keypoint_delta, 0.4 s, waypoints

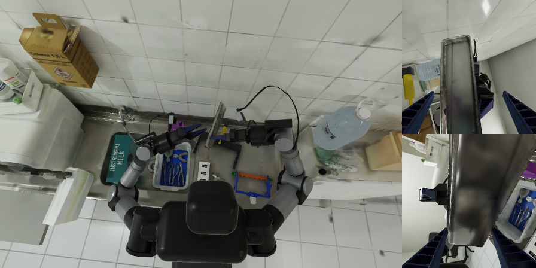R 65 830 310, -92 35 16, 38 88 27, 64. L 12 820 356, 89 -31 33, -25 -94 -23, 103. Camera 1326, 1 93 37, 100 -1 0

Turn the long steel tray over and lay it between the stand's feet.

R500500500516536511484463489 L505492545521515456515520439
